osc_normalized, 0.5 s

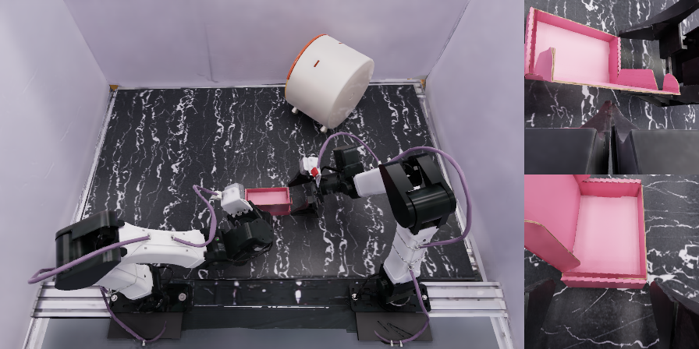R 280 -69 40, -5 96 -29, 100 5 0, 91. L 196 11 104, 88 -26 -41, 3 -82 58, 0. Camera -194 11 966, 51 1 -86, 0 -100 -1

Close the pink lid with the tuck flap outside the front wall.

[-0.004, 0.046, -0.010, -0.001, 0.006, -0.002, -1.00, 0.012, 0.007, -0.001, 0.000, -0.003, 0.004, 1.00]
